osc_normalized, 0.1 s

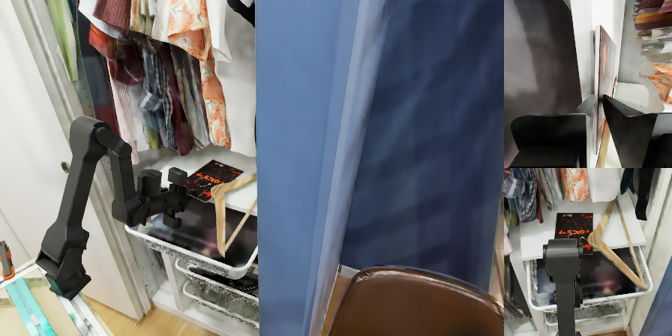R 410 -63 6, 92 -16 -37, 36 -6 93, 9. Camera -246 -594 674, 74 35 -57, 41 -91 -2

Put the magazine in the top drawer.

[-0.006, 0.004, 0.032, 0.116, -0.012, -0.002, 1.00]
